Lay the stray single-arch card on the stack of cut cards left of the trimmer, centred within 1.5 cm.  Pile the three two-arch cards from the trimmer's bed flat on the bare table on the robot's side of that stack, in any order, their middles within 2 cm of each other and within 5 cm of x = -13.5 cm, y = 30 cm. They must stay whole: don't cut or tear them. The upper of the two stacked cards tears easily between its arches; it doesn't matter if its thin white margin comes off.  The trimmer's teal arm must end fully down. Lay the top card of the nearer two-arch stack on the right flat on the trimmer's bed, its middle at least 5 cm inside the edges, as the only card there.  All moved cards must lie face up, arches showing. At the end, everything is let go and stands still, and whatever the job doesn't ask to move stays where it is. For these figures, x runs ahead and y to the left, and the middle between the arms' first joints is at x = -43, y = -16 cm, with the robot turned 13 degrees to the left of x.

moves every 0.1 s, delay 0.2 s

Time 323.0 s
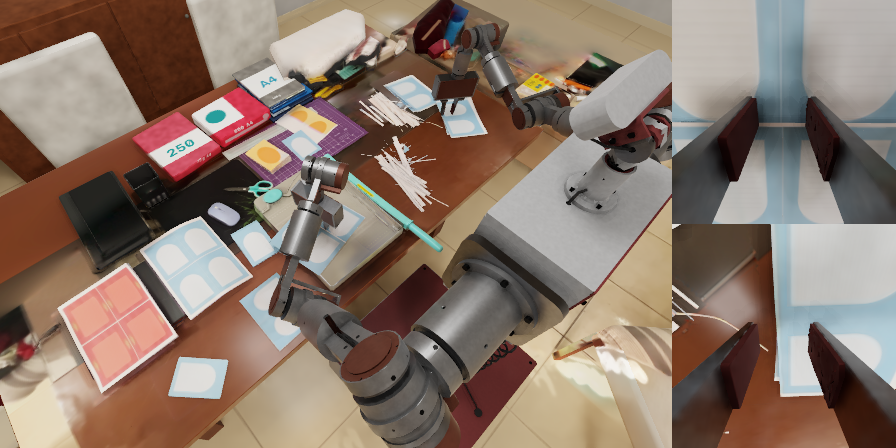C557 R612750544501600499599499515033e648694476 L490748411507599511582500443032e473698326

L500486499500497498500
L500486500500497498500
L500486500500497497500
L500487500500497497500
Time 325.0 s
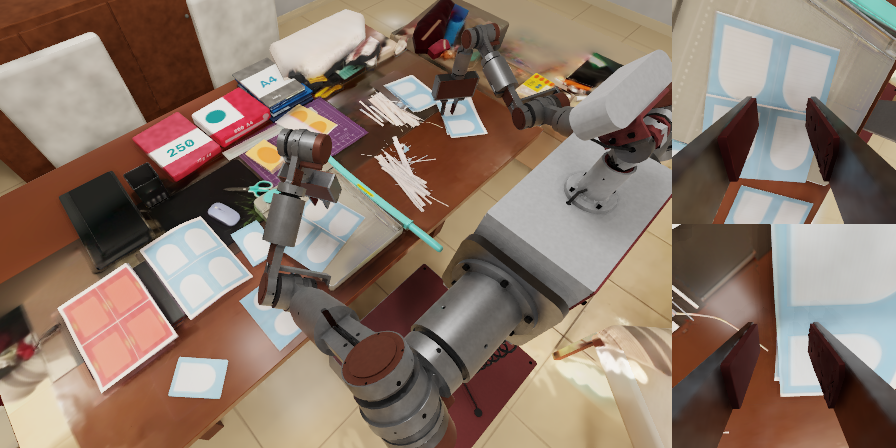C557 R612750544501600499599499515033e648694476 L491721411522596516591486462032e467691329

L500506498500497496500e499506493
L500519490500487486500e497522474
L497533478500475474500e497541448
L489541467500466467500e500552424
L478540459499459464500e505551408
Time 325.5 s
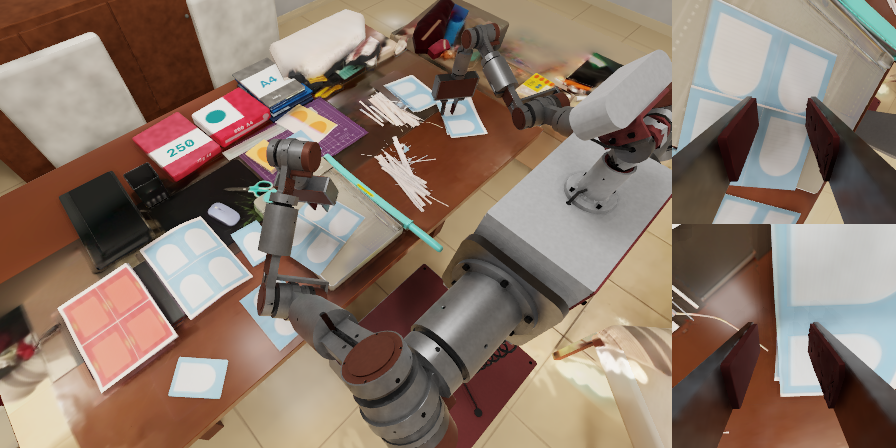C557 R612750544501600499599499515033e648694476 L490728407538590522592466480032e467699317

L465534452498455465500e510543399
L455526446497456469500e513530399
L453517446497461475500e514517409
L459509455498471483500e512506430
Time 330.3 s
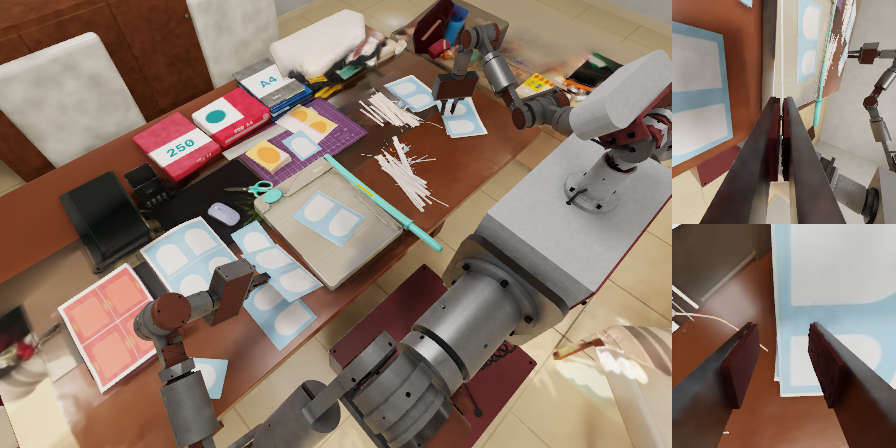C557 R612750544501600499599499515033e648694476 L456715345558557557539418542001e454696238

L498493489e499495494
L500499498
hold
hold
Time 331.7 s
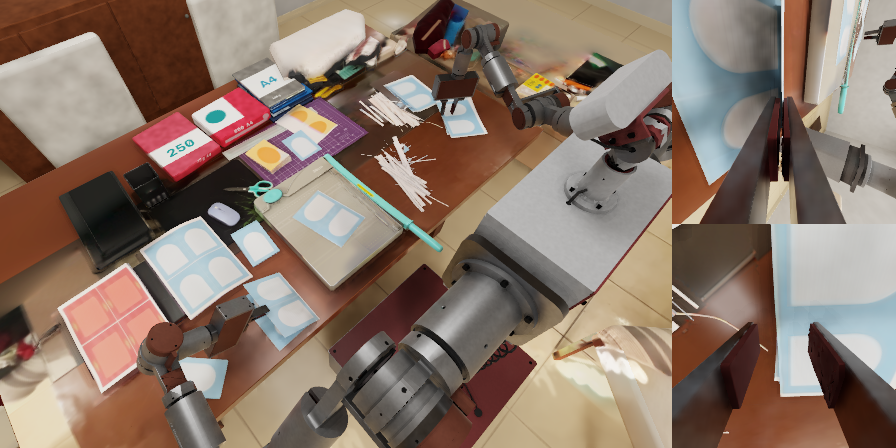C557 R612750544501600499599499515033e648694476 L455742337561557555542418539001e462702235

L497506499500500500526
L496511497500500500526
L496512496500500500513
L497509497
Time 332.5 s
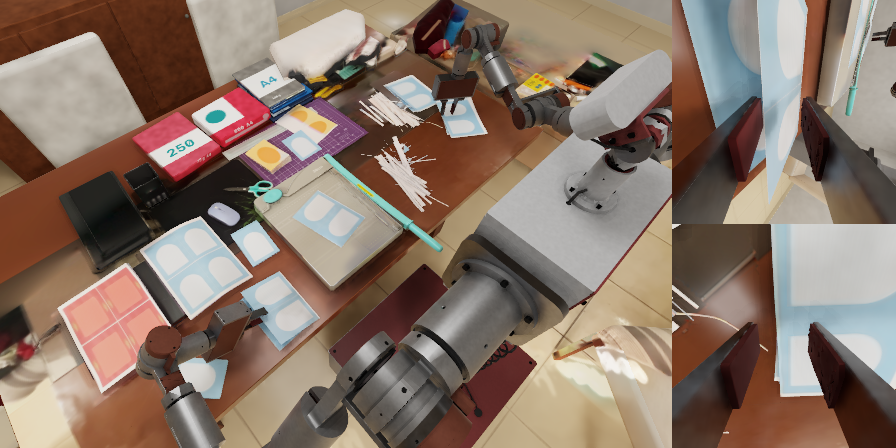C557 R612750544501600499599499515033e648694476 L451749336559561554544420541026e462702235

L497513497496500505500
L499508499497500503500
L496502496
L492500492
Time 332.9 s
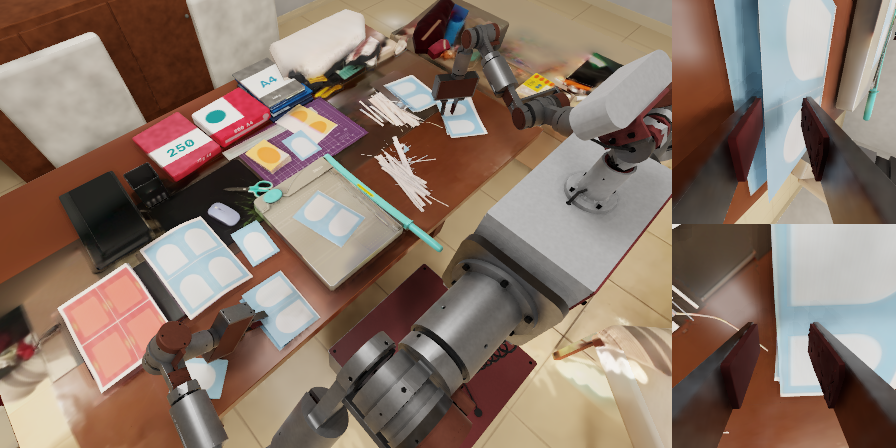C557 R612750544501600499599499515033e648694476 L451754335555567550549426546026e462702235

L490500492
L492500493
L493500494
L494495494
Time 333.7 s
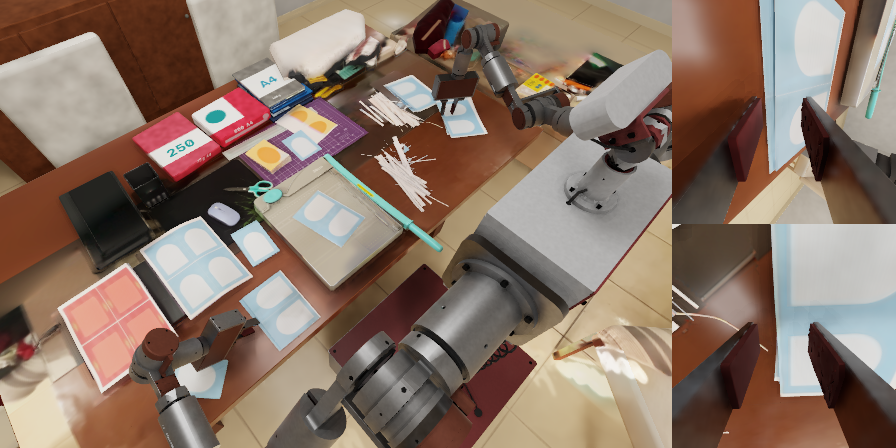C557 R612750544501600499599499515033e648694476 L445752329555567550549426546026e460699233

L495489496
L497494498
hold
hold
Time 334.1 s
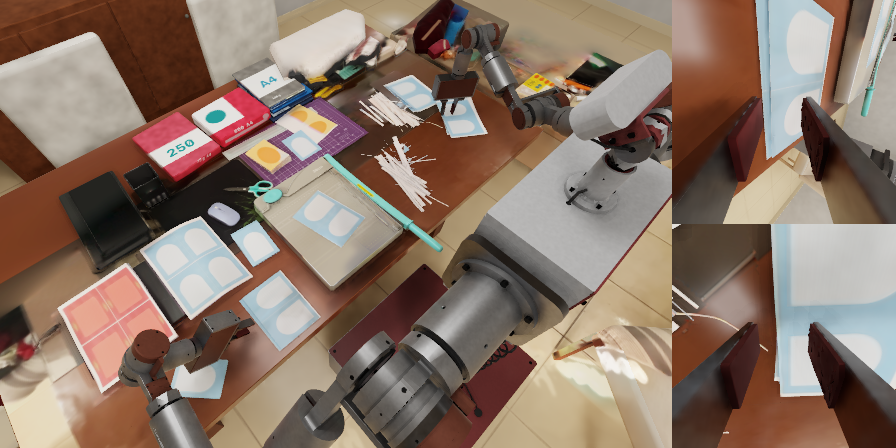C557 R612750544501600499599499515033e648694476 L443748328555567550549426546026e458697232

hold
L506502506500502500500e500504506
L520507521500509503500e499512522
L534510542500517507500e497518544
L544506560500523511500e494520564
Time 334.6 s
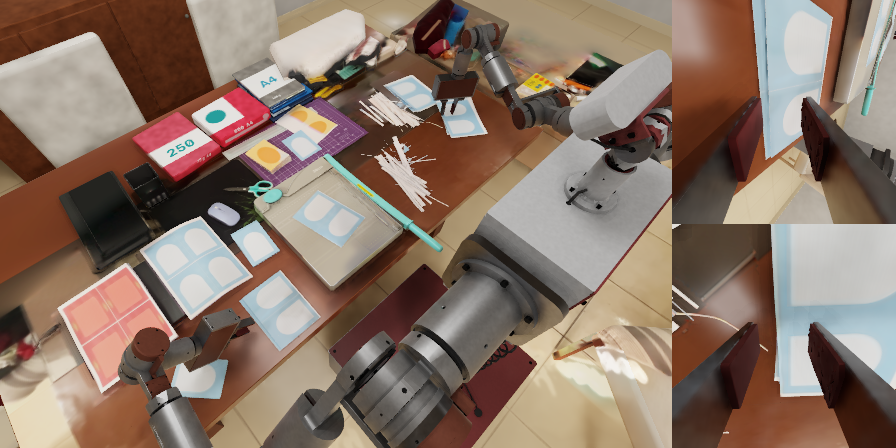C557 R612750544501600499599499515033e648694476 L446749331556568547553427544026e457699238

L546495573502527516500e493516579
L541483576504526520500e495508583
L535473574506524522500e496500581
L526471560506519519500e498494566
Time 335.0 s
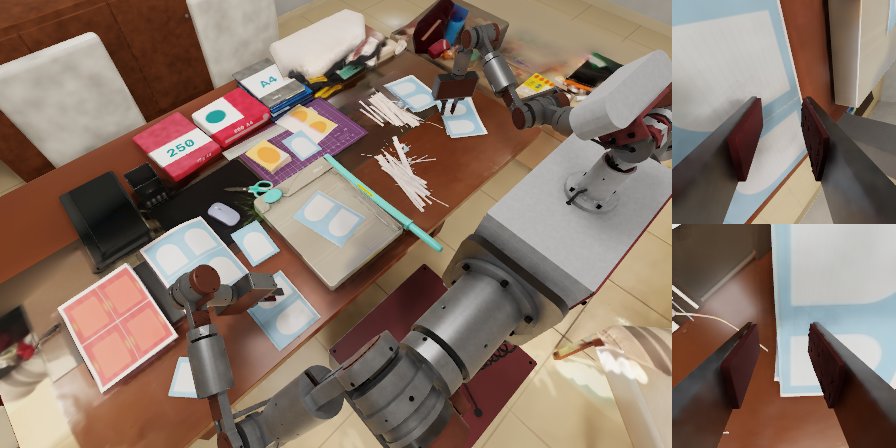C557 R612750544501600499599499515033e648694476 L465748359553581527580442518026e455704264

L515480536504511512500e499494540
L506491515502504504500e500497516
L501498503
hold
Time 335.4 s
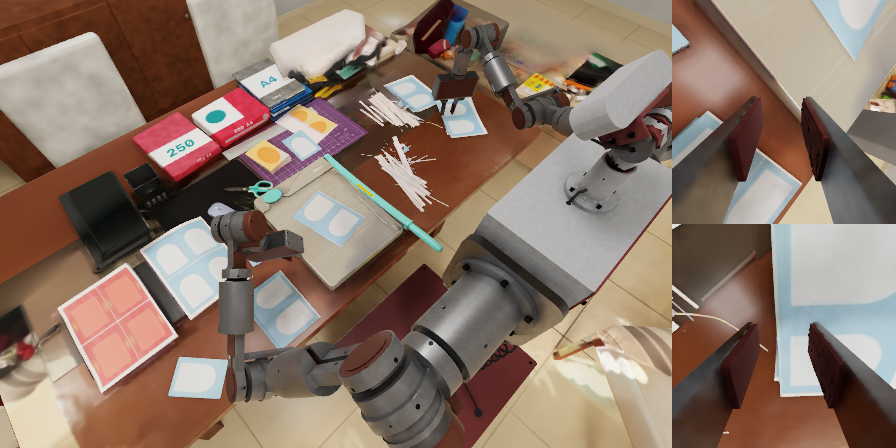C557 R612750544501600499599499515033e648694476 L472739377541588524591458498026e454703285

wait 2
L504503507500502501500e502500507
L515508527501507503500e507499529
L530513550501515507500e514495555
L542513567502521512500e522487576
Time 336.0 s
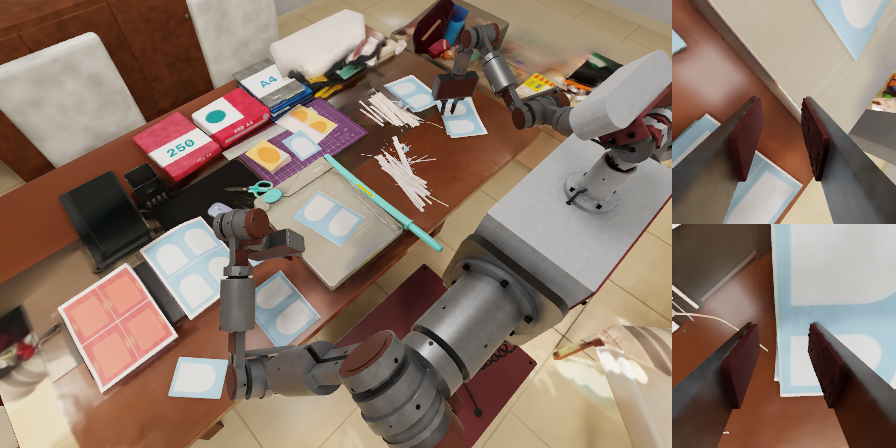C557 R612750544501600499599499515033e648694476 L474742381541589521591459495026e456702293

L548507576503525517500e529477586
L550499574503527519500e534469585
L540491567503525521500e535464575
L529486553504520520500e531467557
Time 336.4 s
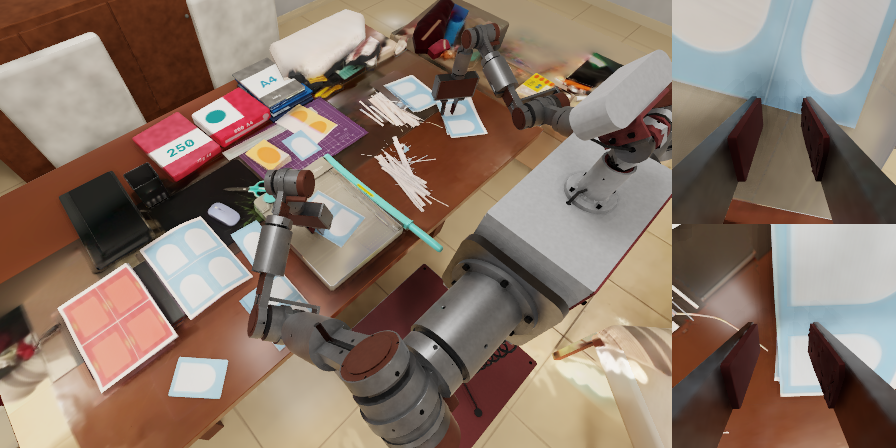C557 R612750544501600499599499515033e648694476 L492746410525596511590481461026e466695321

L519487533503513512500e521479533
L508493514501505505500e509491513
L501499503
hold
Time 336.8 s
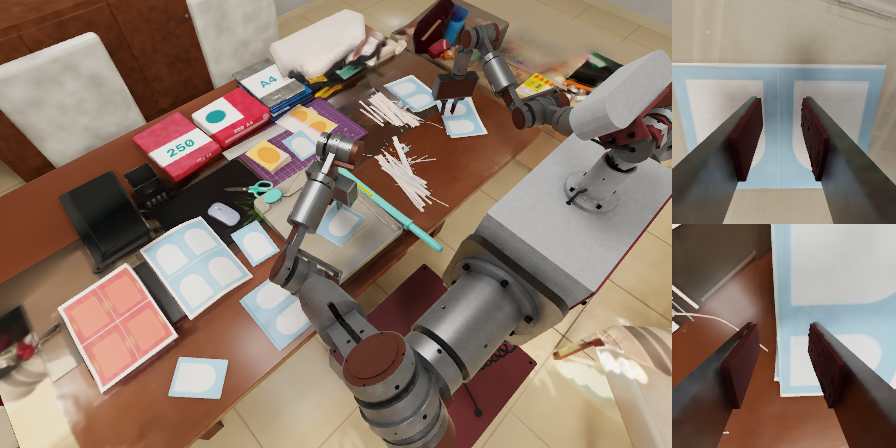C557 R612750544501600499599499515033e648694476 L501742426509599511582499443026e475686340

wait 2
L505504507e505498505
L515514523e517491517
L523519534e526485525
L519514527e523487520
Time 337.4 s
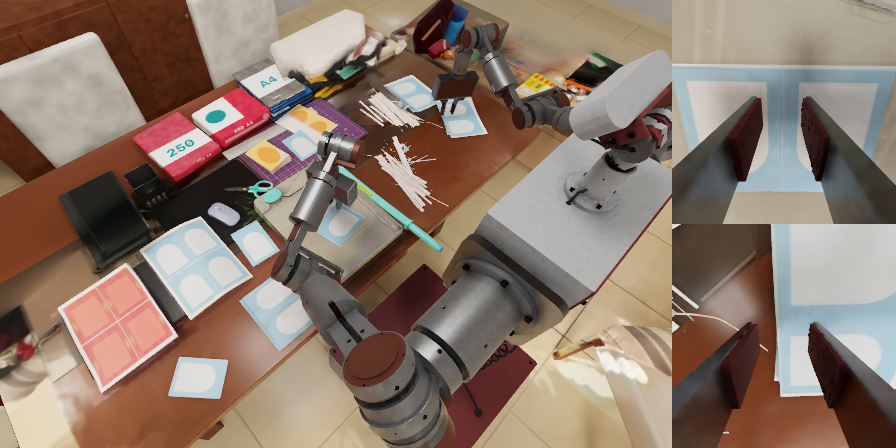C557 R612750544501600499599499515033e648694476 L503745429508599511583500444026e478684343

L509505512e510495508
L503500503
hold
hold
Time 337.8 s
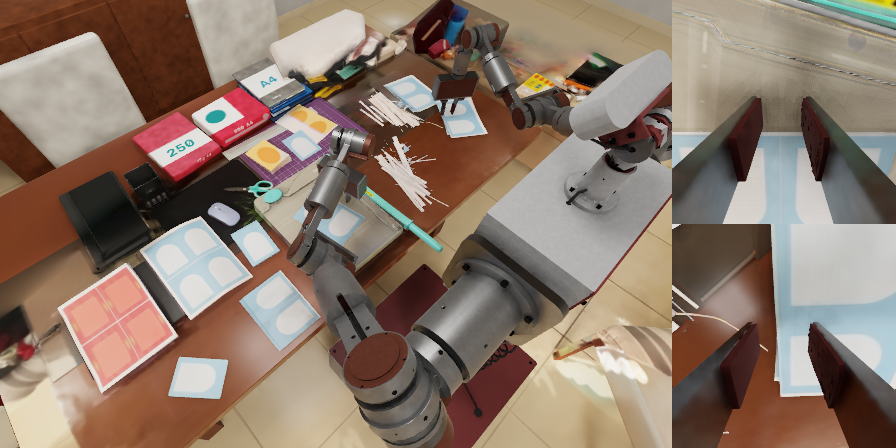C557 R612750544501600499599499515033e648694476 L508749437508599511583500444026e485680349

hold
L500504501
L500508502
L498505498
L496501493e501513492
L493500491e500516490
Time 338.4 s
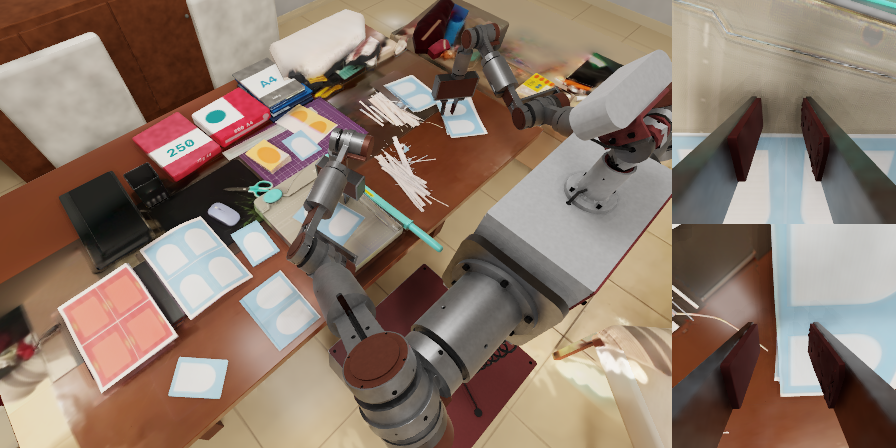C557 R612750544501600499599499515033e648694476 L507750437508599512583500444026e484681348

L493501489
L492501488
L494501492
L494500492
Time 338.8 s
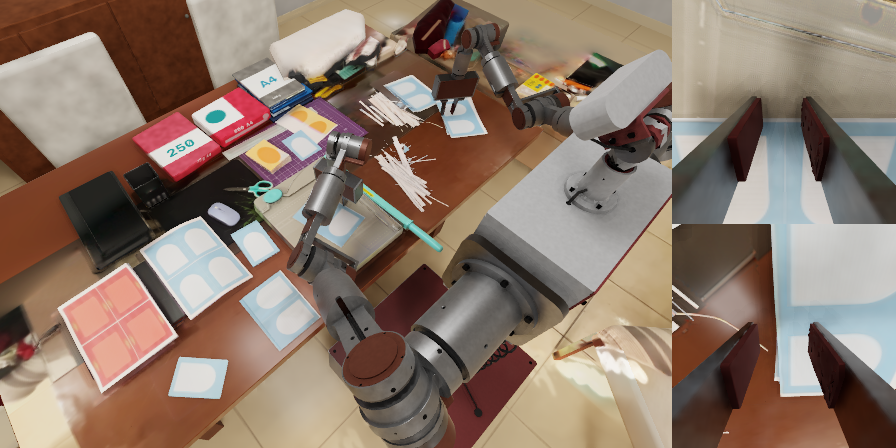C557 R612750544501600499599499515033e648694476 L505750433508599512582501443026e483685345

L493500489
L491501488e496512488
L494501492e500511492
L495500491
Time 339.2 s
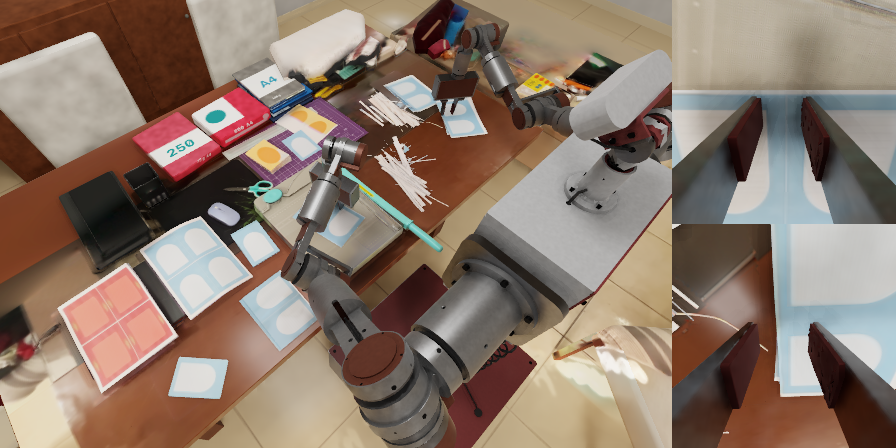C557 R612750544501600499599499515033e648694476 L502750429508599512582500443026e480688341

L493500489
L491501488
L494501492
L494500492
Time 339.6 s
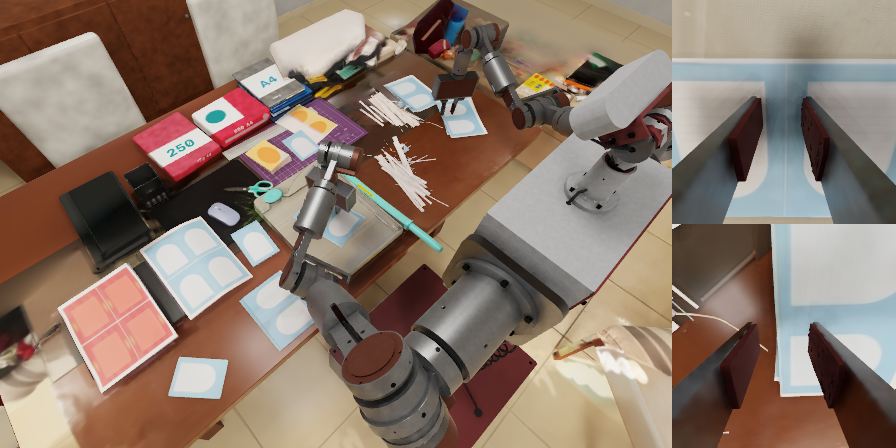C557 R612750544501600499599499515033e648694476 L499750425507599512582501443026e479691338

L493500489
L492500488
L494500492e500508492
L494501492e501509492
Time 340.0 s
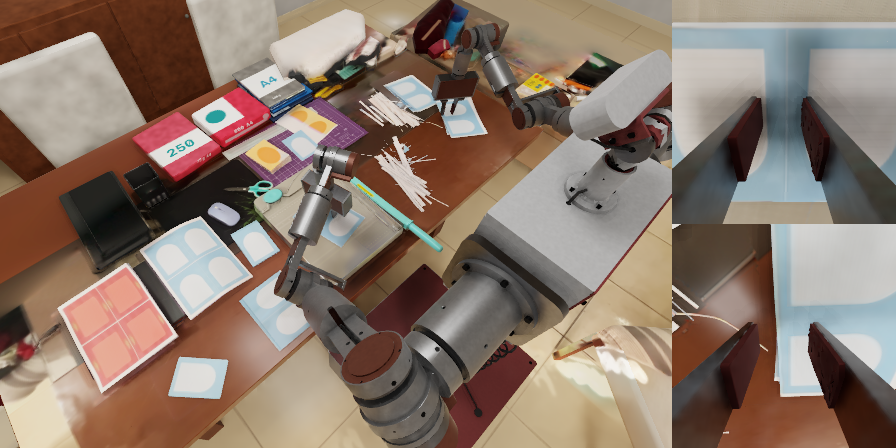C557 R612750544501600499599499515033e648694476 L496750421507599512582501443026e476693334

L494501489
L492500488
L494500492
L494500492
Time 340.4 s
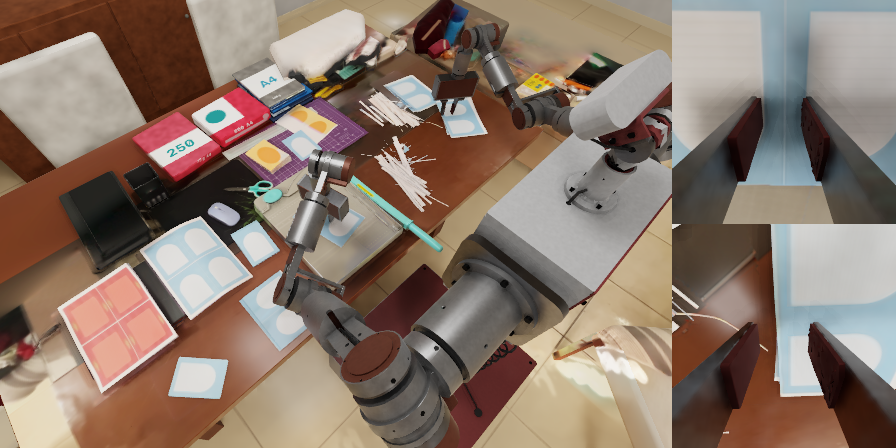C557 R612750544501600499599499515033e648694476 L493750417507599512583501444026e475696331

L493500489
L491501488
L494501492
L498494497e503503499
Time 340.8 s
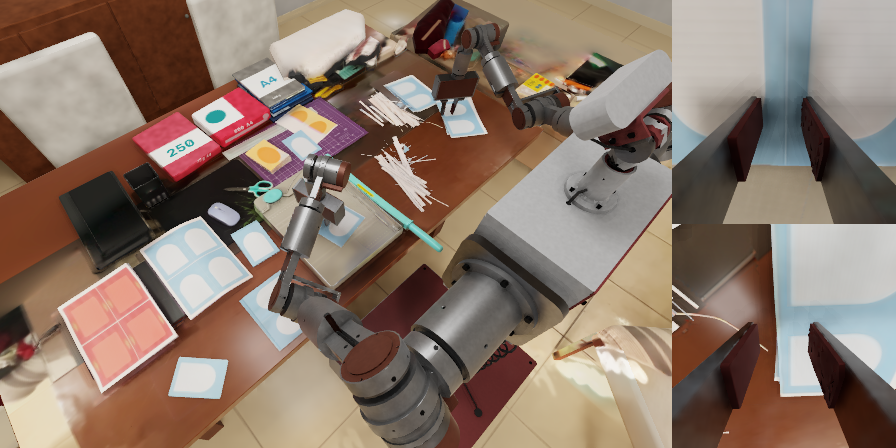C557 R612750544501600499599499515033e648694476 L490750413507599512583501444026e473697328

L502488501e505500504
L501492502
L501492501500498498500
L500488500500497497500
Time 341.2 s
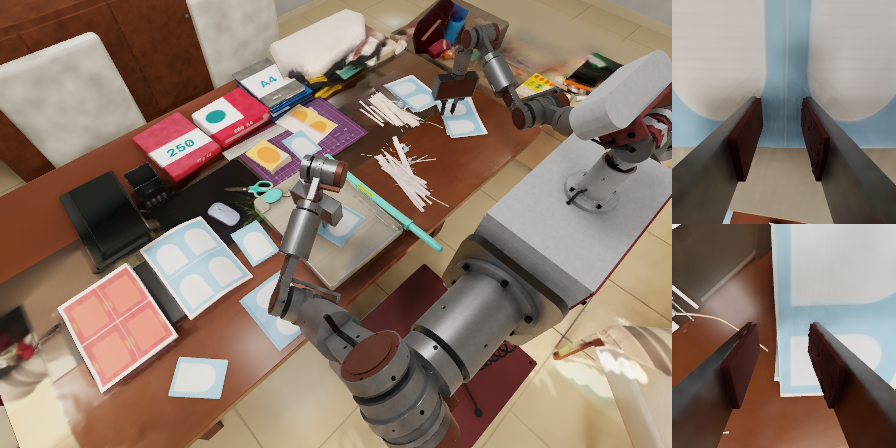C557 R612750544501600499599499515033e648694476 L490748412508599511583500444026e473698327

L500486500501497497500
L500485500501496497500
L500486499500496497500
L500486500500496497500
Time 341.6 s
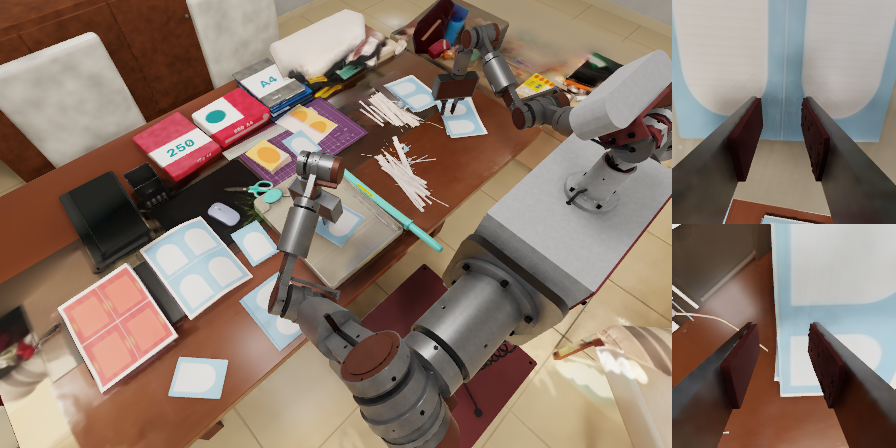C557 R612750544501600499599499515033e648694476 L490742412511599512585497448026e473697327

L500486500500496498500
L500487500500497498500e492493501
L500487500500497497500e491492500
L498486499500496497500
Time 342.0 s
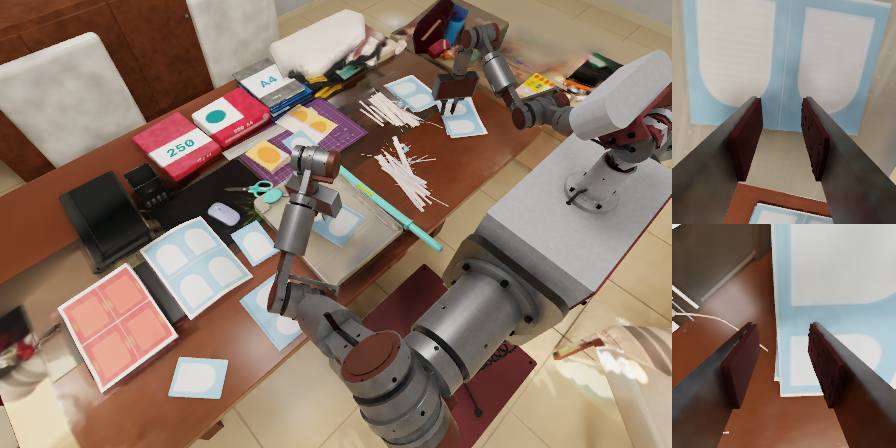C557 R612750544501600499599499515033e648694476 L491736412515598513588493452026e472696328

L500486500500496497500
L500486500500497497500
L500485500500497497500
L500486500500496497500
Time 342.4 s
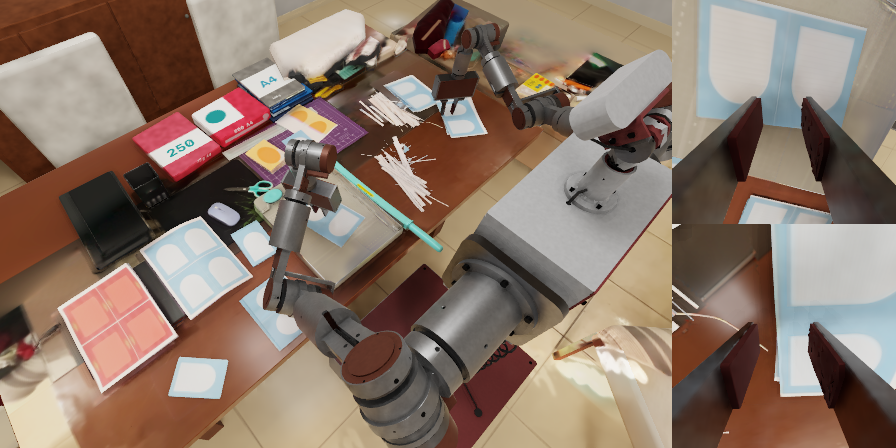C557 R612750544501600499599499515033e648694476 L490731411518597514590489457026e470693329

L500486500501496497500
L500487500501497498500e493494500
L500493500e493494500
hold
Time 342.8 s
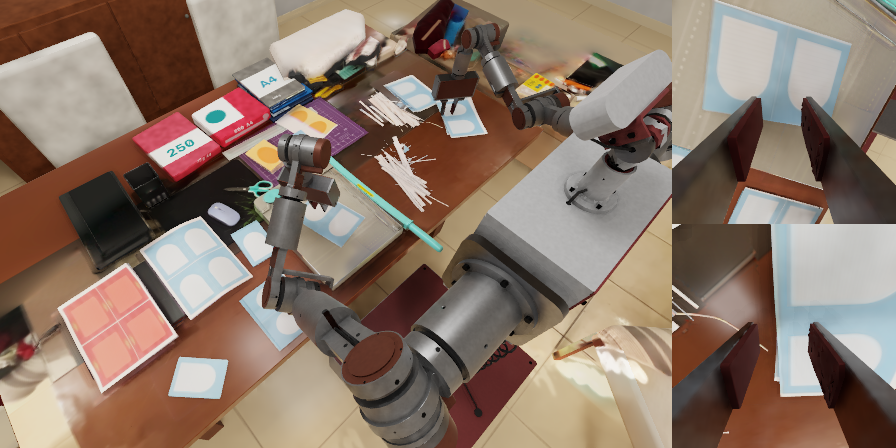C557 R612750544501600499599499515033e648694476 L491724411522596516591486462026e469692329

hold
hold
L500506497500496496500e499506493
L500519489500487486500e498522474
L497531478500476474500e497539449
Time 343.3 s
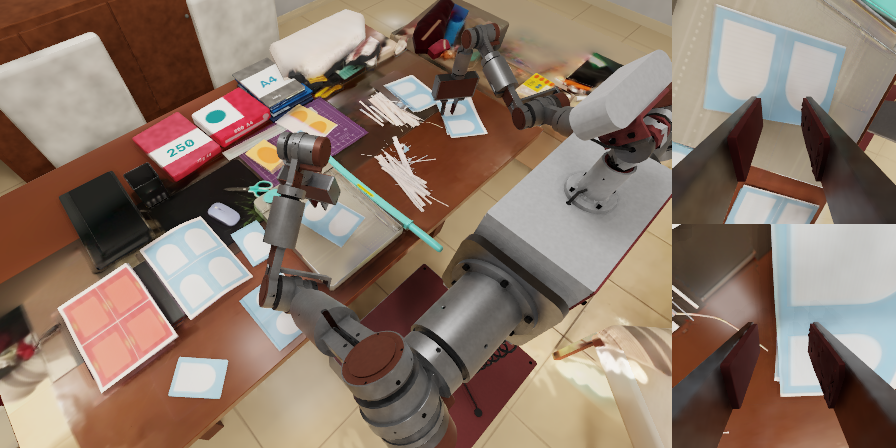C557 R612750544501600499599499515033e648694476 L490724411523596517592484464026e468695324

L490538467500465466500e499549425
L478537458499458464500e504550407
L464530452498456466500e509540401
L456522446498456469500e513529400
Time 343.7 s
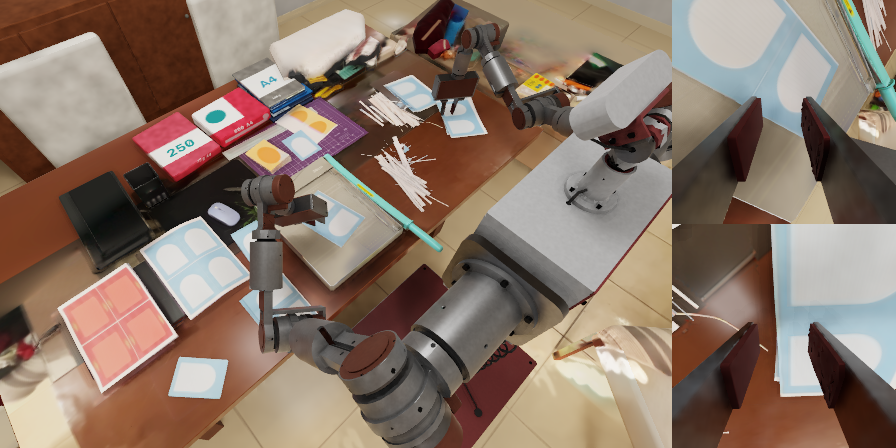C557 R612750544501600499599499515033e648694476 L486737399551578537581442508026e468708300

L453513446498461475500e514516409
L460506455498471482500e511506430
L474502471499483490500e506500459
L490502488499494497500e503500484
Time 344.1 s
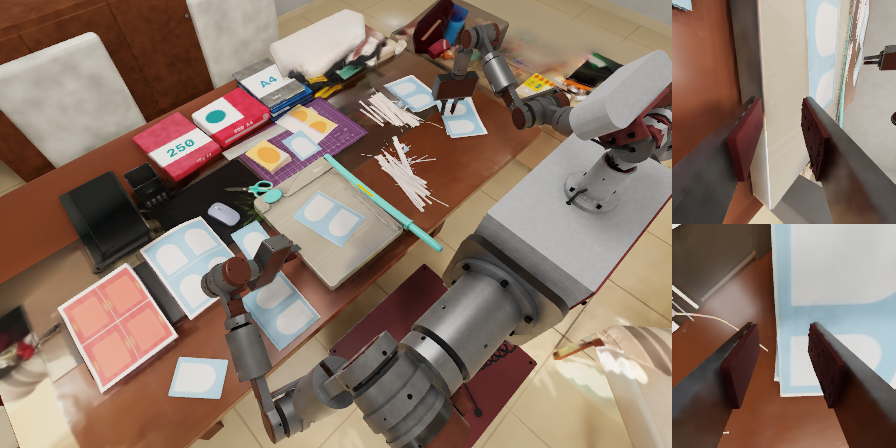C557 R612750544501600499599499515033e648694476 L467744378549559565537419546026e473718266

L499501497
hold
hold
hold
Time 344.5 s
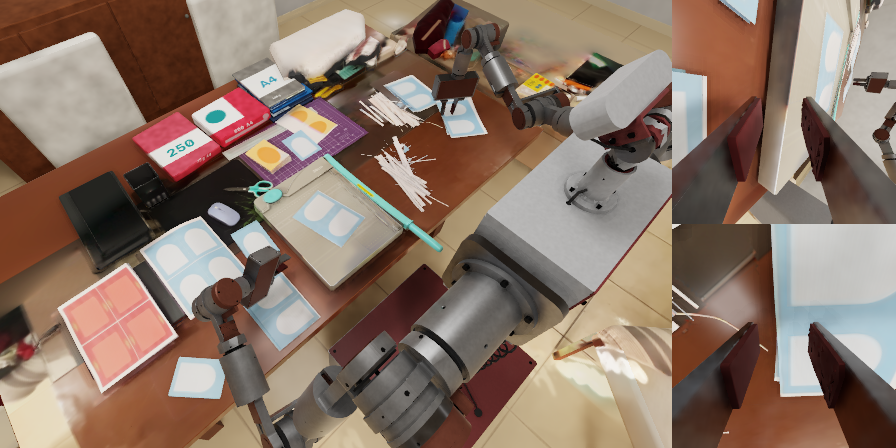C557 R612750544501600499599499515033e648694476 L465743375546558567532418548026e474718260

hold
L505500506500503501500e499501508
L519499523501512506500e495500531
L534495543501522513500e490496559
L542488554501530518500e486488581
L544479558501535524500e486476593
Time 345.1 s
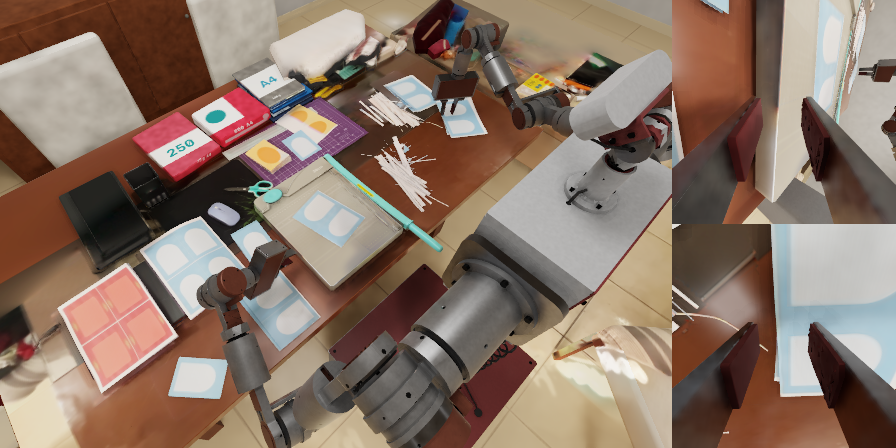C557 R612750544501600499599499515033e648694476 L473743384552562559548422541026e472716273

L539470556501535528500e489465595
L529467547501532529500e493459585
L520470535501525524500e498462565
L508478522500515516500e499473541
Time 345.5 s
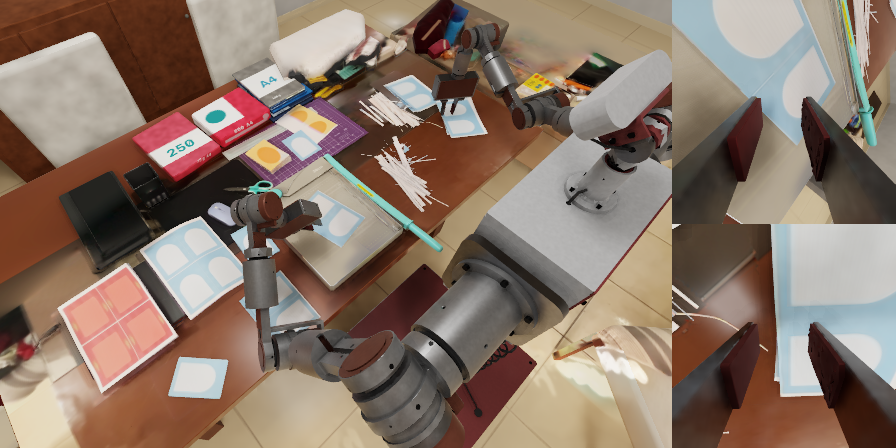C557 R612750544501600499599499515033e648694476 L489733407547582532586449505026e467706306

L503490508500506507500e500488516
L501498501
hold
hold
